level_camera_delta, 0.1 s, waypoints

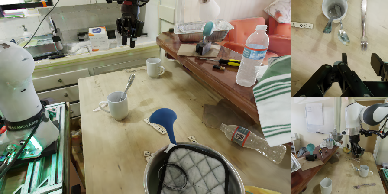R -81 227 714, -14 97 -19, -73 3 68, 46. Camera 496, -3 57 82, 100 5 0

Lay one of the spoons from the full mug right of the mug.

R509559407536508464501
